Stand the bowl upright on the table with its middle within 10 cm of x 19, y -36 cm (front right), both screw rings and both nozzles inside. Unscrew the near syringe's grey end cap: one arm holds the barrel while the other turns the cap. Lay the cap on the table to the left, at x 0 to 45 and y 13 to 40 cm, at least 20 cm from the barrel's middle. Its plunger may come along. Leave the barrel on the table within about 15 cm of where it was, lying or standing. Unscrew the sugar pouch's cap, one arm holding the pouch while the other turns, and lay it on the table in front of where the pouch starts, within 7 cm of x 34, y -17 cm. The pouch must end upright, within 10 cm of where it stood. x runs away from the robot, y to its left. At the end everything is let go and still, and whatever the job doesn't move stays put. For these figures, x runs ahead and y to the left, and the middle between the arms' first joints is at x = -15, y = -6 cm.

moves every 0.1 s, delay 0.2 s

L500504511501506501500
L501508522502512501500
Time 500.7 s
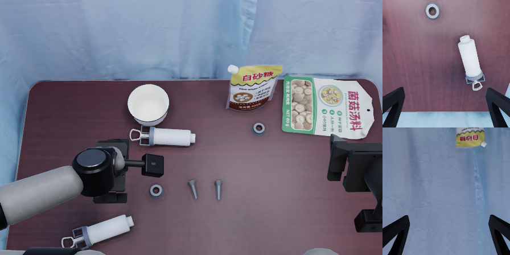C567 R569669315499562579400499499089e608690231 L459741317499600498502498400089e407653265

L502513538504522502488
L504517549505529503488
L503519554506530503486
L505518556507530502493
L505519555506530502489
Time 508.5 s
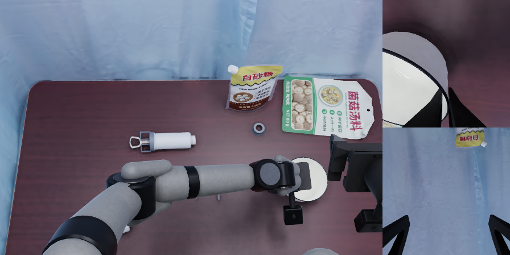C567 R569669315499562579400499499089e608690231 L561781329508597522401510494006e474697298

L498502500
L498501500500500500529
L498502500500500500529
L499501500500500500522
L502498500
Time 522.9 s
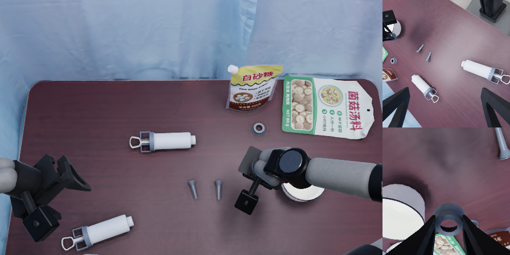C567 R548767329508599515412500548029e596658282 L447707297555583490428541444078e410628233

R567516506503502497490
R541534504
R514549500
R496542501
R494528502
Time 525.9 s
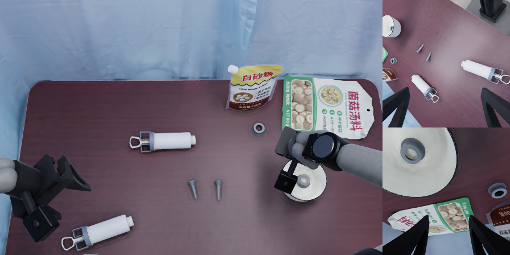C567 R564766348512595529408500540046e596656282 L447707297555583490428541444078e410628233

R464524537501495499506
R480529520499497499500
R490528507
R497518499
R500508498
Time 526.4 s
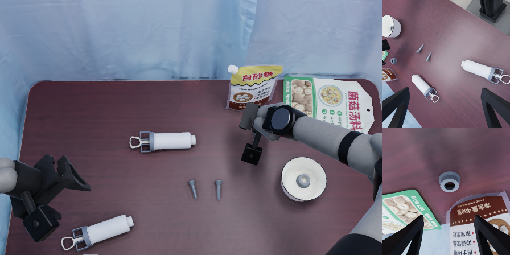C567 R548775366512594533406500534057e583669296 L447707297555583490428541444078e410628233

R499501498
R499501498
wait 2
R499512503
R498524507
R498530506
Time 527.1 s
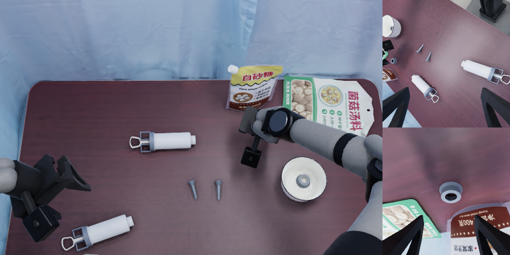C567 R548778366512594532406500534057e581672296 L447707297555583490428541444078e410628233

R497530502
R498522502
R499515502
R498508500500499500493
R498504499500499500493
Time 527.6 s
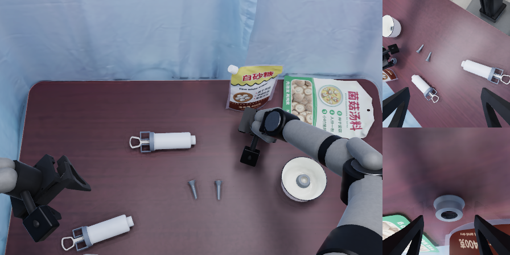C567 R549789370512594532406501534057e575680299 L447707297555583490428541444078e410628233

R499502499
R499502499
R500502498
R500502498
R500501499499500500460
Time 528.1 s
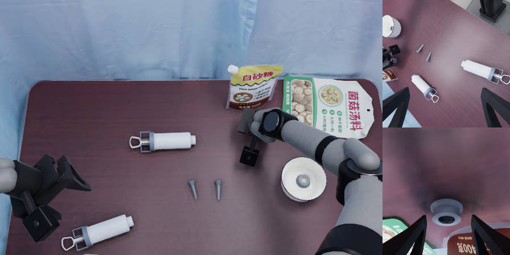C567 R548790371512594533406500533050e574682299 L447707297555583490428541444078e410628233

R500501499500500500460
R500500500500501500465
R501500500500501500471
R500500500500500500471
R500500500500500500471
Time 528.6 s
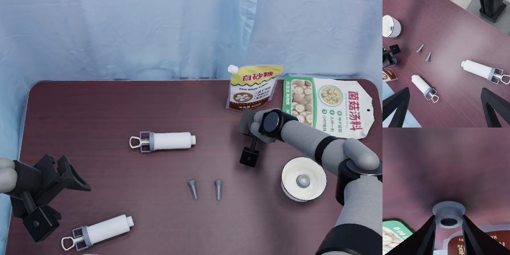C567 R548791370512594532406500533029e574681299 L447707297555583490428541444078e410628233

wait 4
R500486500497501501490
R500472499494502503490
R506449495489504505490
R514433491486506506490
R528447472485506507490
R538469454485505507490
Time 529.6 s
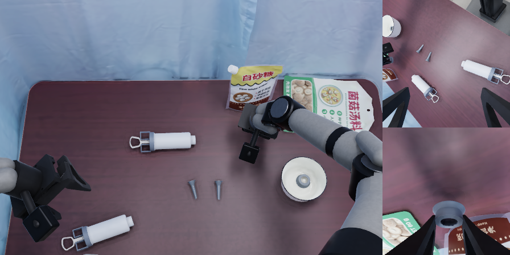C567 R547779366506598518407499537029e579674298 L447707297555583490428541444078e410628233

R545493437483505505490
R545500435484505505490
R539503439485505506490
R537507441485506507490
R522529460491504504490
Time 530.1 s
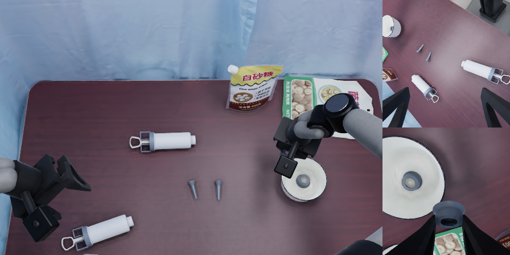C567 R565768340495599490411500545029e593661288 L447707297555583490428541444078e410628233

R509550477497501501490
R497545488
R491529493
R496511502
R500503504
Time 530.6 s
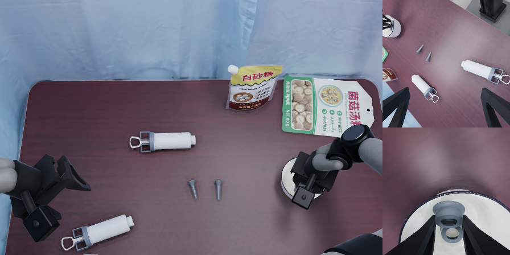C567 R573784324489597478413501549029e596668285 L447707297555583490428541444078e410628233

R501500503
R500499503
R500499503
R500499503
R500499502
hold
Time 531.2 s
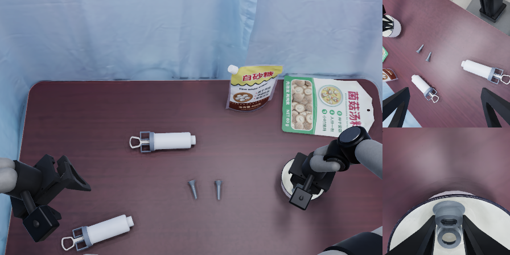C567 R572786324489597479413501549029e595670285 L447707297555583490428541444078e410628233

hold
R500500500500500500514
R500500500500500500508
R500500500500500500507
hold
hold
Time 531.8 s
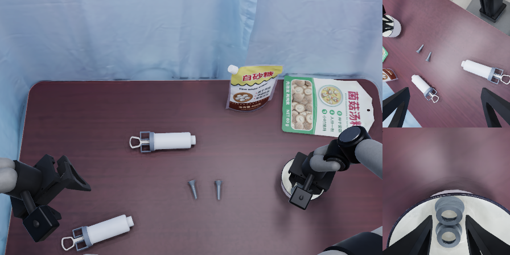C567 R572786325489597479413501549037e595670285 L447707297555583490428541444078e410628233

hold
R501488501501498500500
R501475502502495500500
R495457505505490499500
R489446505506486497500
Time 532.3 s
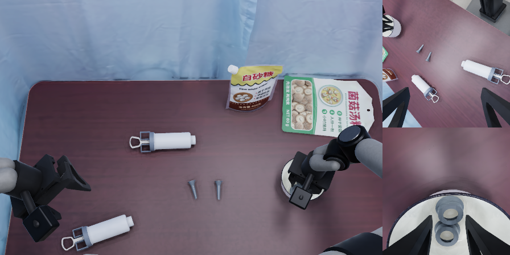C567 R571783325489597480412500547037e595668285 L447707297555583490428541444078e410628233

R465463504507485497500
R447484502507486497500
R434500493504486498500
R432502493504486499500
R435502496506486499500
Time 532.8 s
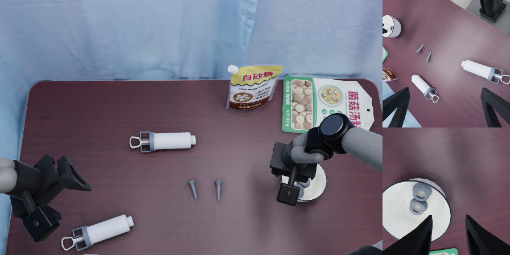C567 R555767327496599490403499526037e595657284 L447707297555583490428541444078e410628233

R435502495505486498500
R441511494504488498500
R447520496504489499500
R471526493501494499500
R492526495
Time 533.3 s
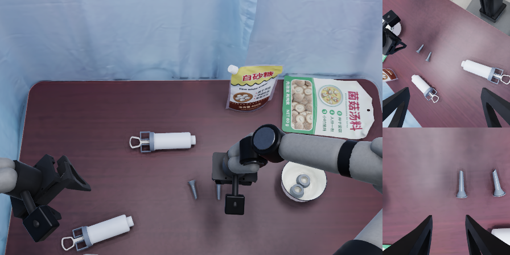C567 R523770326499600499400499503037e586663293 L447707297555583490428541444078e410628233

R504516498
R502507497
R499501498
hold
hold
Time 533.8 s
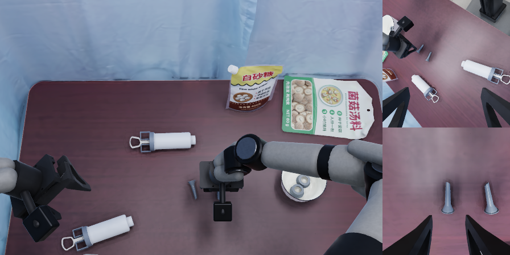C567 R519778325501600500400501500037e580671296 L447707297555583490428541444078e410628233

hold
R500513499
R500526499
R501531497
R500528496
R499521499
R500515499
R500507499500500500491
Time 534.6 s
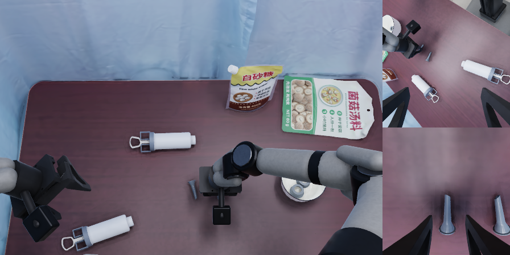C567 R519789325500600500400500499037e578677297 L447707297555583490428541444078e410628233

R500502500500500500491
R501501501500500500495
hold
hold
hold
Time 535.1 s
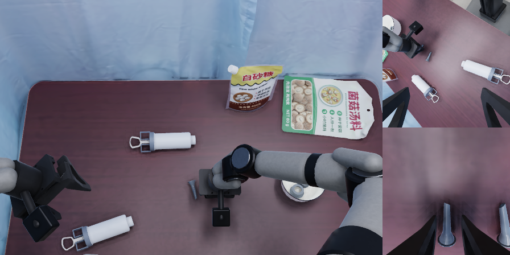C567 R519791324500600500400500499028e577680297 L447707297555583490428541444078e410628233

R500500500500500500472
R500500500500500500472
R500500500500500500487
R500500500500500500494
R500500500500500500494
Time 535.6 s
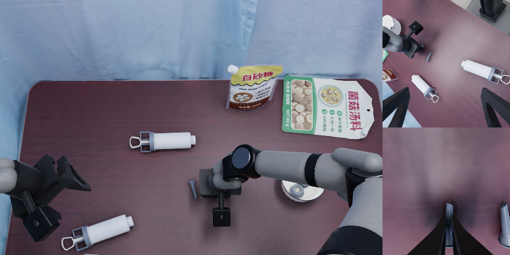C567 R519792324500600500400500499007e577680297 L447707297555583490428541444078e410628233

R500500500500500500494
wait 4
R500487500
R500475500
R507454502
R516442504
R539451506
R557466507
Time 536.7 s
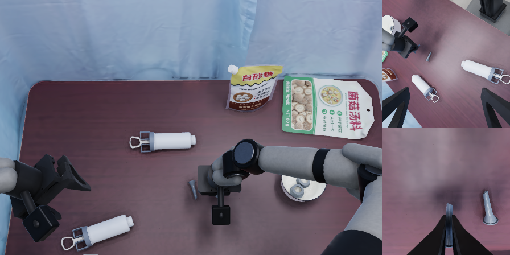C567 R518779324498600499400498499007e581672296 L447707297555583490428541444078e410628233

R571486505
R571496503
R571500504
R571500504
R569503505
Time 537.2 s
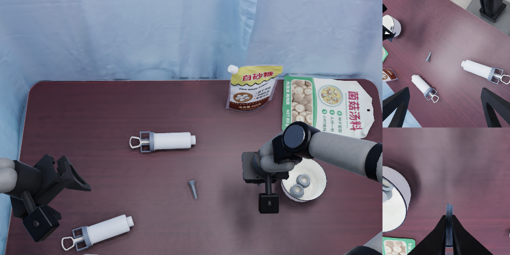C567 R546767327499600500400499498007e592656287 L447707297555583490428541444078e410628233

R567508504
R545525502
R524543497
R503540494
R495528496
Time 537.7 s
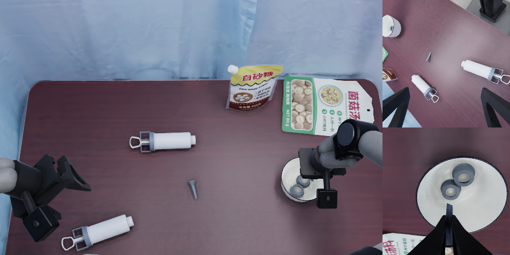C567 R578774330502600501400502500007e597657282 L447707297555583490428541444078e410628233

R497511503
R499502504
R499499502
hold
hold
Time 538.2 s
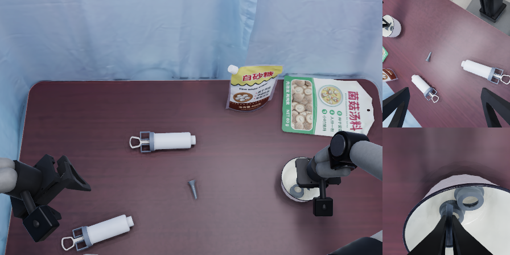C567 R577784328500600499400500499007e595665285 L447707297555583490428541444078e410628233

R499500501500501500514
R499500501500501500512
R500500501500500500509
hold
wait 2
R499487500
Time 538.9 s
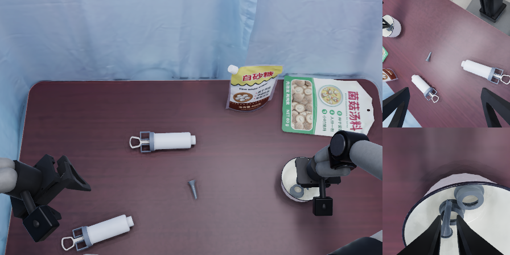C567 R577784329500600499400500500017e595664285 L447707297555583490428541444078e410628233

R498474500500498500500
R484459500500495500500
R473454497500494499500
R451471496500493500506
R439490497500493500506
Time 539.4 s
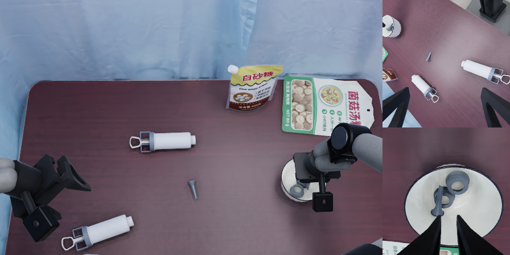C567 R572772329500600499400500496017e596658284 L447707297555583490428541444078e410628233

R431502492499493500508
R429503492499493500505
R431503493499493500506
R431503492499493501500
R429501494500494501507
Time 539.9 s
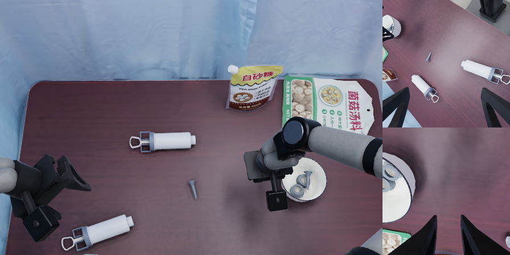C567 R542767328501600500401501485027e589657290 L447707297555583490428541444078e410628233

R429502493500494501505
R436511493499494501506
R445521494499495500500
R469526495499497499500
R487525495
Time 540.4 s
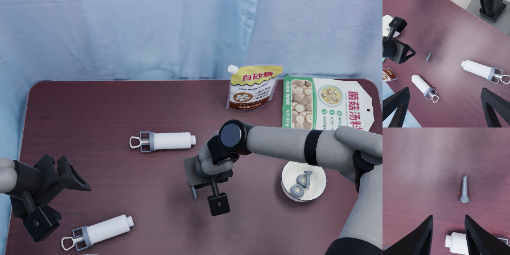C567 R508770326500600500403500475036e575666300 L447707297555583490428541444078e410628233

R500515498
R501506498
R500501498
hold
hold
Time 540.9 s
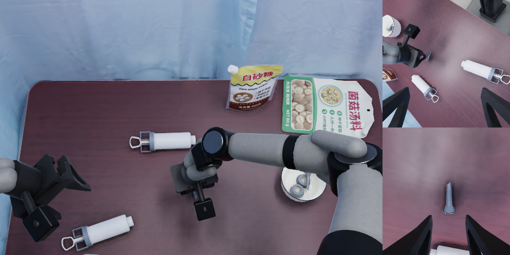C567 R503778325501600499404501473037e568674302 L447707297555583490428541444078e410628233

R500514499
R499526499
R499531496
R498528495
R498521497
R499515498
R499508498500500501490
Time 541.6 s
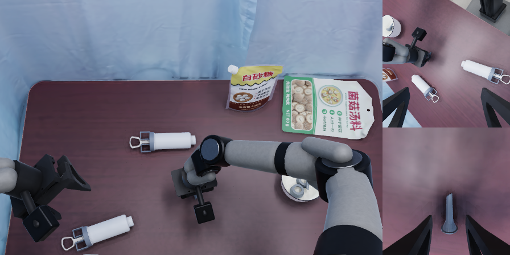C567 R503789325501600500404501473037e565681302 L447707297555583490428541444078e410628233

R499503499500500501490
R500501499500500500495
hold
hold
hold
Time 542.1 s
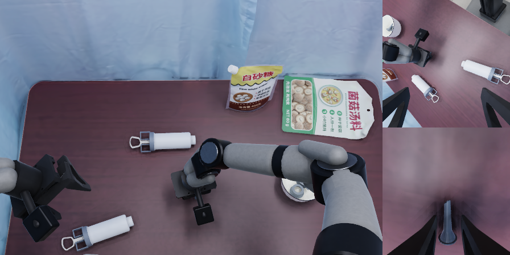C567 R503791325500600500404500473027e563683302 L447707297555583490428541444078e410628233

R501501499500500499472
R501501499500500500472
R500500499500500500487
R501500500500500500493
R500500500500500500493
R500500500500500500493
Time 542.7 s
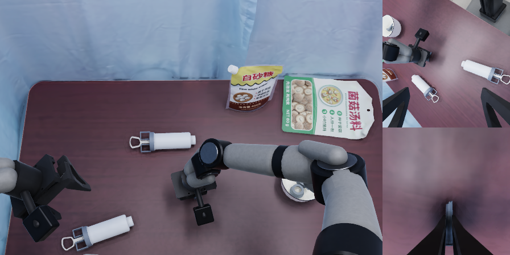C567 R503791325500600500404500473007e564682302 L447707297555583490428541444078e410628233

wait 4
R500488500500501500493
R500476500
R506455503500503500493
R514441507501505499493
R536450510502505499493
R553464511502505499493
R568483509500505499493
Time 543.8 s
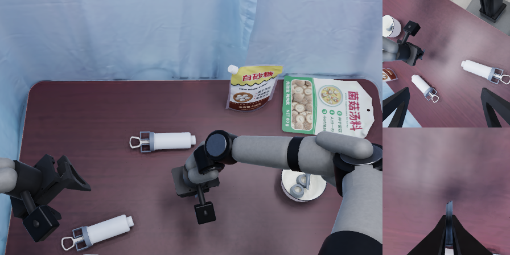C567 R505774323499600499403499476007e572671301 L447707297555583490428541444078e410628233

R569494504499504499493
R568498504500504499493
R567498503500503500493
R567497506500504500493
R569498506500504499493
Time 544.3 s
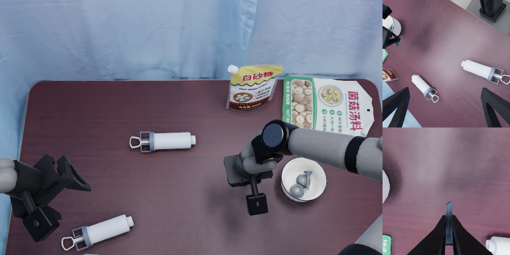C567 R536768326500600499401500484007e587658291 L447707297555583490428541444078e410628233

R569502505500504499493
R567505504500504500493
R542523502500503500493
R518540499
R496538497
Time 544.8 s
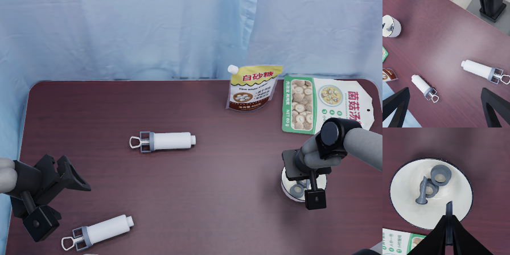C567 R570770330501600501401501490007e595655284 L447707297555583490428541444078e410628233

R492526499
R497510504
R499501505
R498498504
R499498504
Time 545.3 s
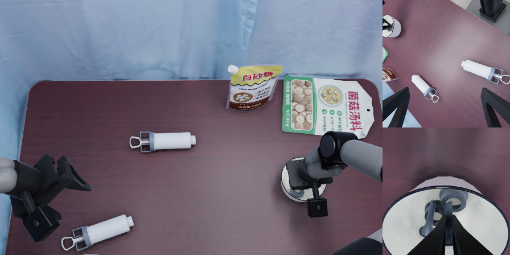C567 R572783328501600499400501490007e594664286 L447707297555583490428541444078e410628233

R499498504
R499498504
R499499502
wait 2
R500499501500500500514
R500499501500500500512
R500500501500500500509
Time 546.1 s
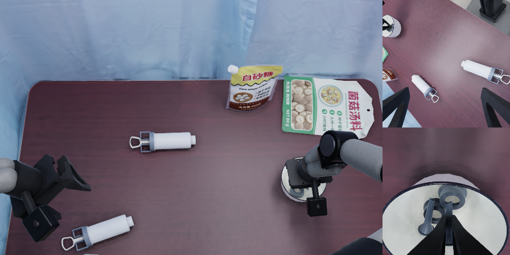C567 R572783328500600499400500490008e594664286 L447707297555583490428541444078e410628233

hold
hold
hold
R501487499499504501500
R502475499498508501500
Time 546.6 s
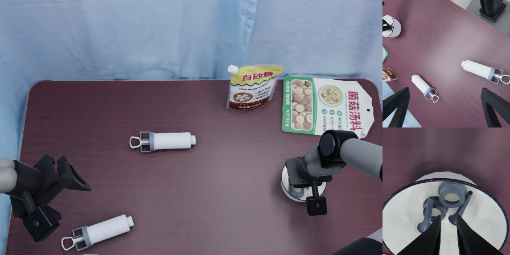C567 R572783329500600499400500490017e594663286 L447707297555583490428541444078e410628233

R491461497495515502500
R478455494493521503500
R455470490494521504511
R443488488495519503511
R436499481493518504513
